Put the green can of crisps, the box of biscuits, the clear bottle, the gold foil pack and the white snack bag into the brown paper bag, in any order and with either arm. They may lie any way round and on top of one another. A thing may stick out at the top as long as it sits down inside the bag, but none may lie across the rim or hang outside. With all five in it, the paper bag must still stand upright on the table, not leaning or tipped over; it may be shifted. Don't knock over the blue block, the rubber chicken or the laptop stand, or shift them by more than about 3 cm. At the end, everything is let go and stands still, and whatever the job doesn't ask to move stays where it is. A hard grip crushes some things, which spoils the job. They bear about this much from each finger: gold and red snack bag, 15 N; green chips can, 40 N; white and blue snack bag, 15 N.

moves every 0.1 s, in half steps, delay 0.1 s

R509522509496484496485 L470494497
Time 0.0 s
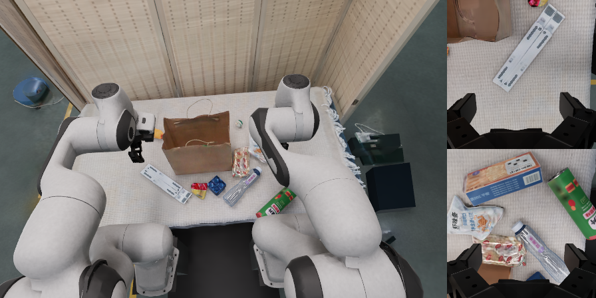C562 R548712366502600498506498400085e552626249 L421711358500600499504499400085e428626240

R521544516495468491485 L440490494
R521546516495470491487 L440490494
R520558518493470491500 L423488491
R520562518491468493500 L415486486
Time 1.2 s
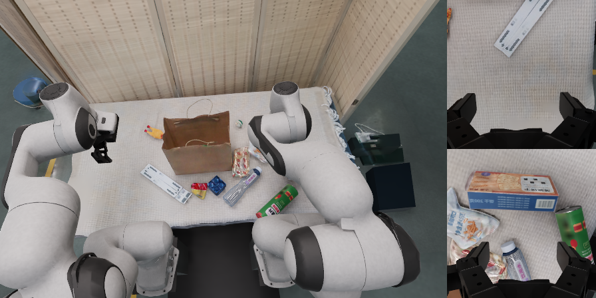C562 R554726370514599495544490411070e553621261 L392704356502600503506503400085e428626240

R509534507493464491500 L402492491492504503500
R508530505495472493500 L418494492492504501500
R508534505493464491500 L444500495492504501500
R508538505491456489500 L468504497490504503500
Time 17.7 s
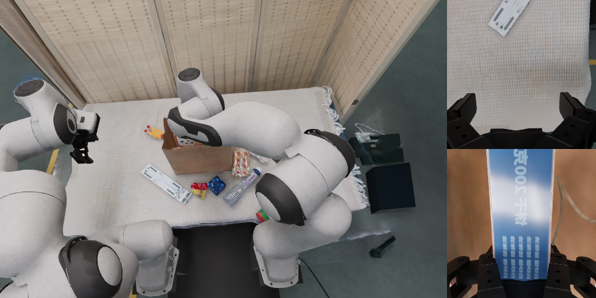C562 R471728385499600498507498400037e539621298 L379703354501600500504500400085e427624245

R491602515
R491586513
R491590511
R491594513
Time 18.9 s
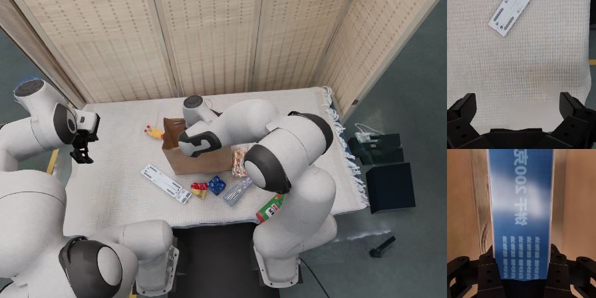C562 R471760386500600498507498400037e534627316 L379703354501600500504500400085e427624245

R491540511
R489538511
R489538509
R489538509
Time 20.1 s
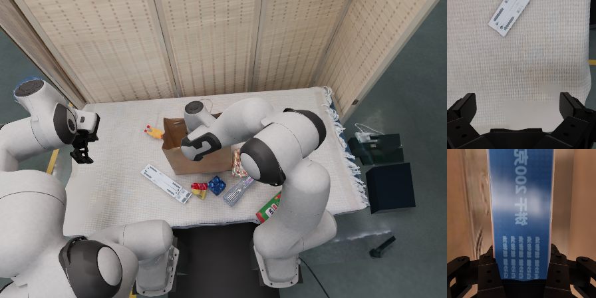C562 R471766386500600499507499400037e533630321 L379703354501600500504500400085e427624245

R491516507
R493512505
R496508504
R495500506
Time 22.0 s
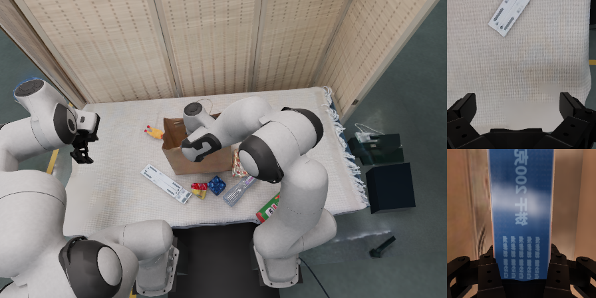C562 R470768387500600500509500400037e532631323 L379703354501600500504500400085e426624245

R500500500500500500521
R500500500500500500512
hold
hold
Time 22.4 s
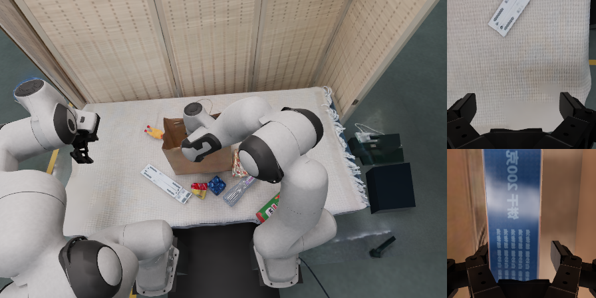C562 R470768387500600500508500400058e532631322 L379703354501600500504500400085e426624245

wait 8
R500468500
R500436500
R500390498
R501352494
R501330490
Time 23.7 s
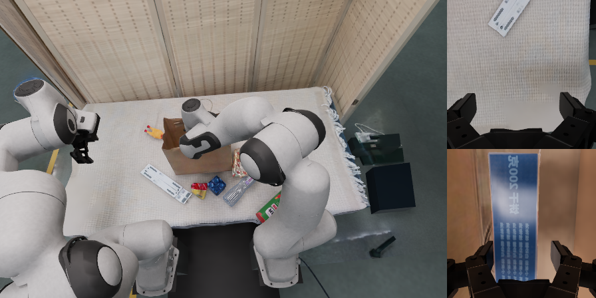C562 R470762388501600500507500400058e533629319 L379703354501600500504500400085e426624245

R505322488
R509328489
R509336489
R516346479497498506500
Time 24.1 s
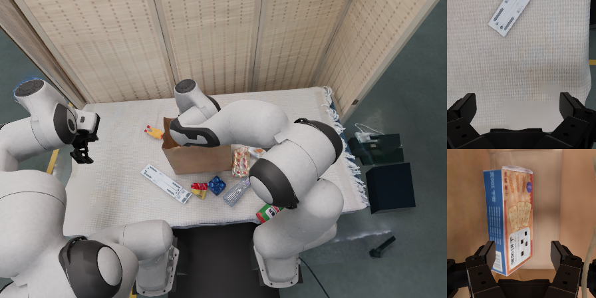C562 R469736389502600501507501400058e537623305 L379703354501600500504500400085e426624245

R523352472495498506500
R538388453496494504500
R552420441496490504500
R563448430496488504500
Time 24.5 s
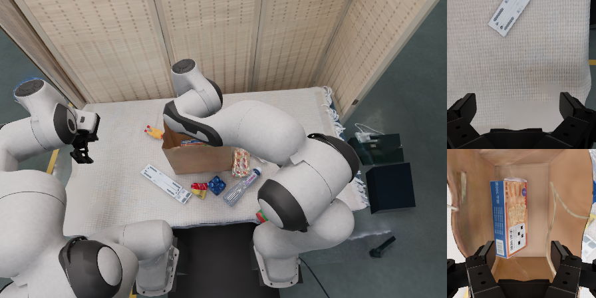C562 R473712385503600501508501400058e541620291 L379703354501600500504500400085e426624245

R554474441496490504500
R560490437496490504500
R565498430496490504500
R572500420494488503500
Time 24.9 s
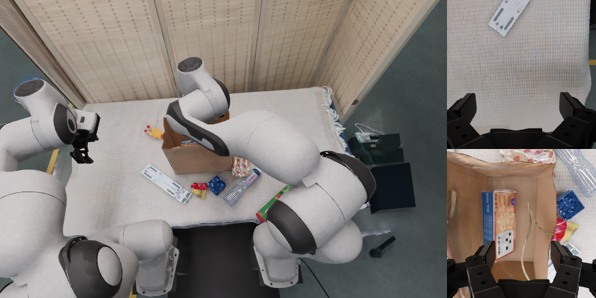C562 R480708378504600500512499401058e544619282 L379703354501600500504500400085e426624245

R561498431496490504500
R561502429498490504500
R561508423498490504500
R568514416498488504500
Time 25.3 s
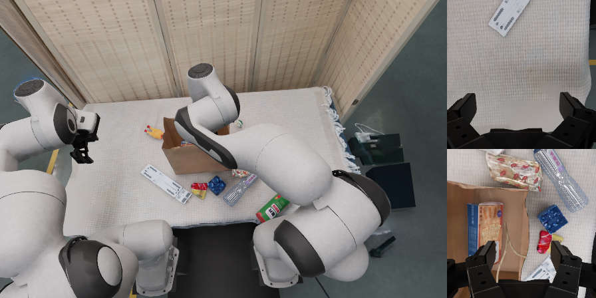C562 R489708371506600498516497401058e547619272 L379703354501600500504500400085e426624245

R555512429497490506500
R553526431497486506500
R551540430496482504500
R553554427494480501500
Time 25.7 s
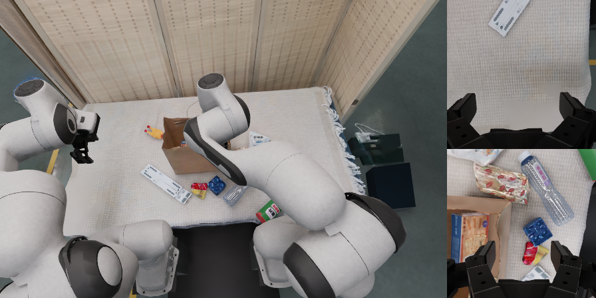C562 R497710362508600497520496402058e551621263 L379703354501600500504500400085e426624245

R548570432492474499500
R544582442492468497500
R536582453494466497500
R529590467494464497500
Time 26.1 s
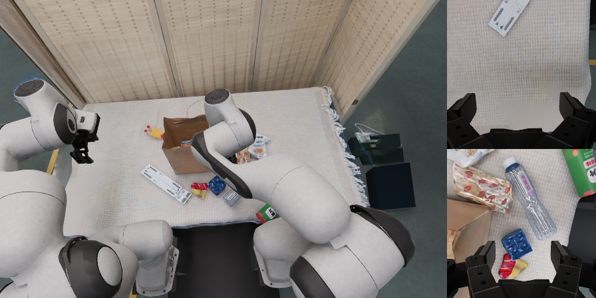C562 R504719354512599493531489406058e553622258 L379703354501600500504500400085e426624245

R526594476494462495500
R522594484495462493500
R517600488493462491500
R513604491493462491500
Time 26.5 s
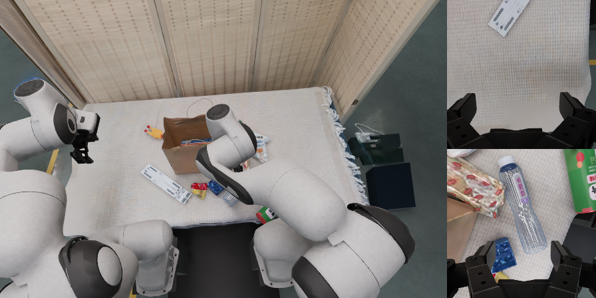C562 R508732349518598492548484414058e553622260 L379703354501600500504500400085e426624245

R509602493491464491500
R505580494492472495500
R503570494492476495500
R502558496494478497500
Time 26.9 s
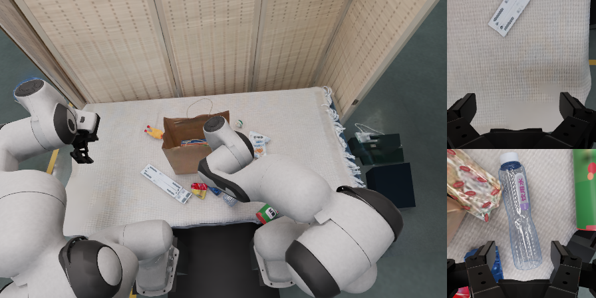C562 R510743348523597491558479421058e551620267 L379703354501600500504500400085e426624245

R504554496496478498500
R505550494496480498500
R505546494496482498500
R503540494496486500500
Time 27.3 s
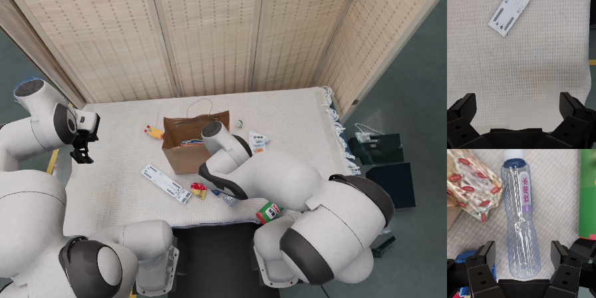C562 R510749348527596491564476427058e548619272 L379703354501600500504500400085e426624245

R502538496498486500500
R502536496498486500500
R504536496498488500500
R504534496496488500500
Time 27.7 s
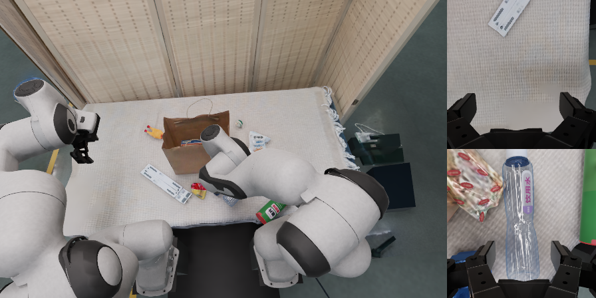C562 R510752347528596492566475430058e547619275 L379703354501600500504500400085e426624245

R502528496498490502500
R502522498498492502500
R502518498498494502500
R502516498
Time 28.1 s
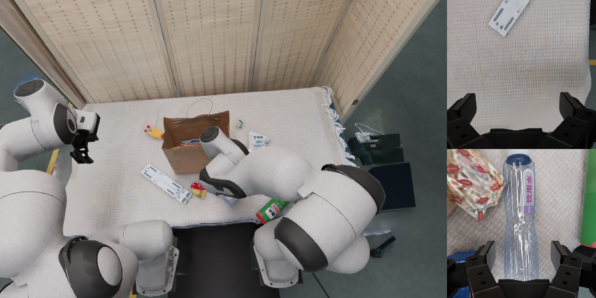C562 R511754347529595491568473431058e546619277 L379703354501600500504500400085e426624245

R502514498
R502514500
R504510500
R504506502
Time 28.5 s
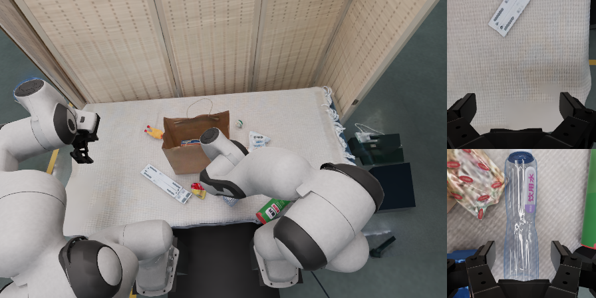C562 R510756347528596492569473433058e546619277 L379703355501600500504500400085e426624245

R504502502
hold
hold
hold
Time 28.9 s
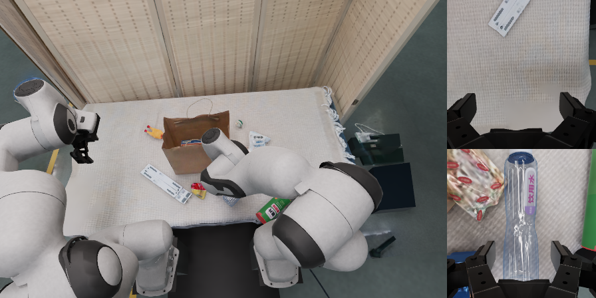C562 R511756347528596491569473433058e546619278 L379703355501600500504500400085e426624245

hold
R508526499502500500518
R516556497502500500518
R518558496500502500516
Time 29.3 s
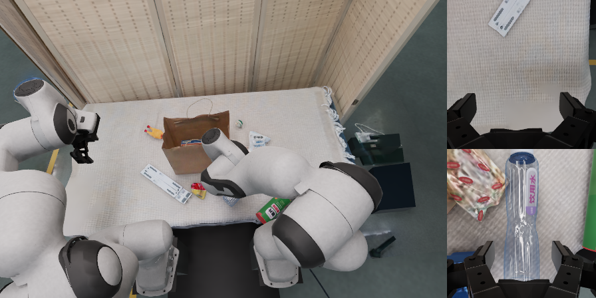C562 R511758347528596493571475434071e545619280 L379703355501600500504500400085e426624245

R521572492
R519572492
R517568494
R511552493
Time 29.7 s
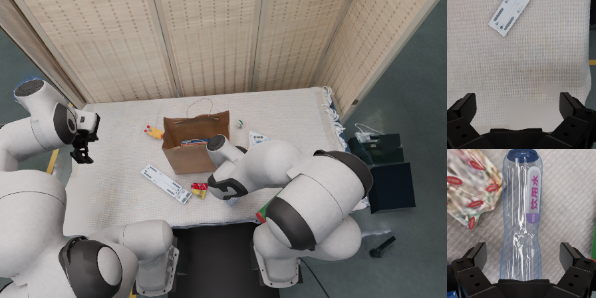C562 R515768346528596493571474434076e543619287 L379703355501600500504500400085e426624245

R509544495
R506536497
R506532499
R506530499
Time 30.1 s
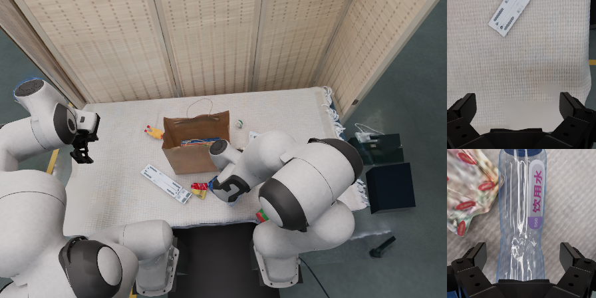C562 R516773346528596492571474434076e541620294 L379703355501600500504500400085e426624245

R506526497
R506524497
R508522499
R508522499
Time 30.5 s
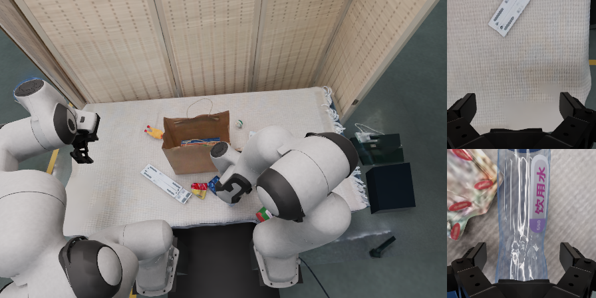C562 R517777345528596492571474435076e540621299 L379703355501600500504500400085e426624245

R508520499
R506516501
R506510501
R506506503
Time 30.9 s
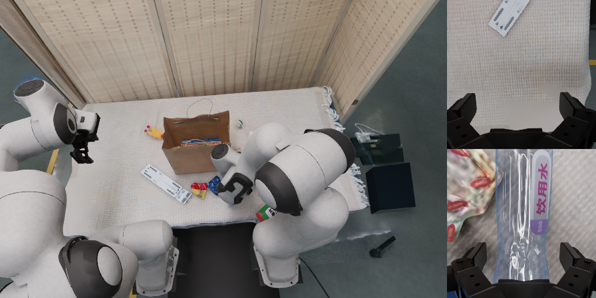C562 R517779345528596492571474435076e540621302 L379703355501600500504500400085e426624245

R506504505
R506502505502506498500
R506502505502506498500
R504502502
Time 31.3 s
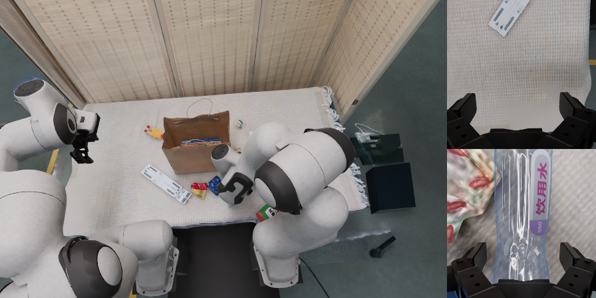C562 R518779345528596492570474434076e540621302 L379703355501600500504500400085e426624245

hold
hold
hold
R496500500
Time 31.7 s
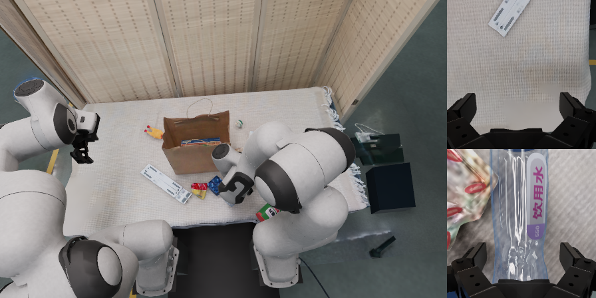C562 R518780345528596491569474432076e540621303 L379703355501600500504500400085e426624245

R496500502
R496500502
hold
hold
hold
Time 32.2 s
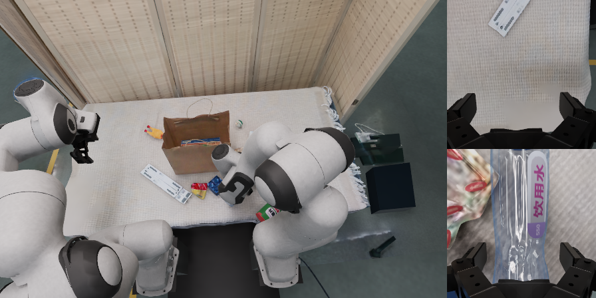C562 R518780345528596492569474433076e540622303 L379703355501600500504500400085e426624245

hold
hold
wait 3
R502498500500500500460
R502498500500500500460
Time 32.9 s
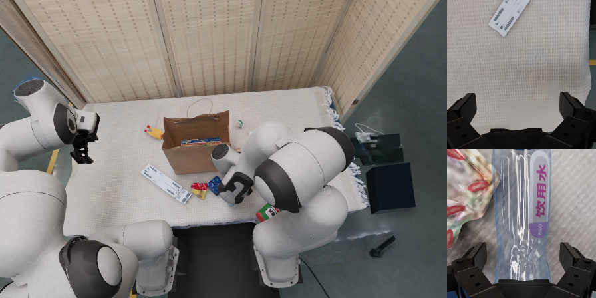C562 R518780345528596492569474433075e540622303 L379703355501600500504500400085e426624245

R502498500500500500460
R502498500500500500471
R502498500500500500483
R502498500500500500484
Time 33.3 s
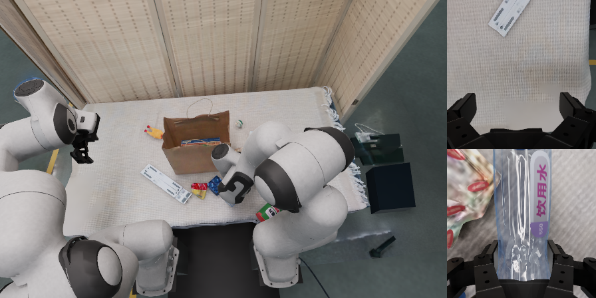C562 R518780345528596492569474433046e540622303 L379703355501600500504500400085e426624245

R502498500500500500484
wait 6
R496464502
R492428503
R487380505500502500490
R485340509504502498490
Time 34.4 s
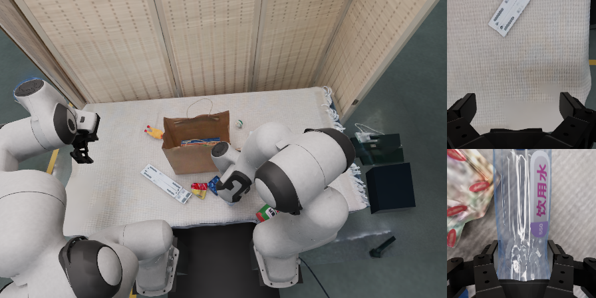C562 R517777346528595489568473432046e541621299 L379703355501600500504500400085e426624245

R485316509506504501490
R490356499508502501490
R492360495506504503490
R493362491502508504490
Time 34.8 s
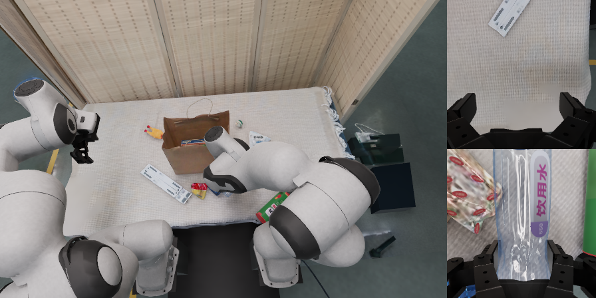C562 R514753349530595492565473429046e546619278 L379703355501600500504500400085e426624245

R489350493497512506490
R478338500499512508490
R469332505499510508490
R453340514499510508490
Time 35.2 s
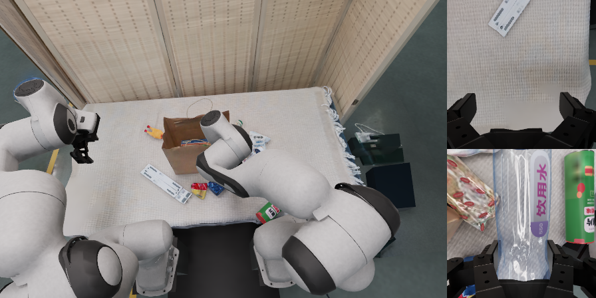C562 R512732352530595491559474424046e550620266 L379703355501600500504500400085e426624245

R438350520497510508490
R427386525497516508490
R423418531495524508490
R419444533493528505490
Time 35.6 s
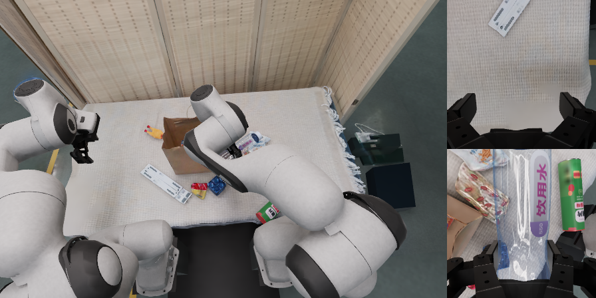C562 R504711358527596492554479419046e550620266 L379703355501600500504500400085e426624245

R432470524490524503490
R427484529490524503490
R421490533491528505490
R412488538491530505490
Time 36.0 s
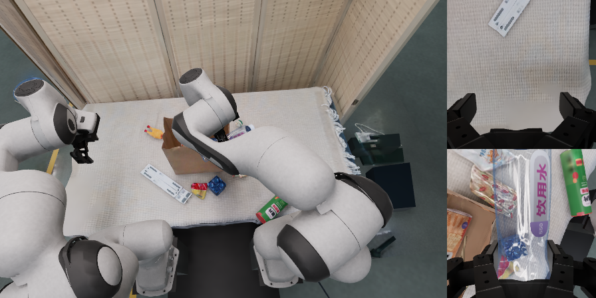C562 R496707364525596490543479412046e547619275 L379703355501600500504500400085e426624245

R423486527491524505490
R421490529491526505490
R417494532493528505490
R414496534493530505490
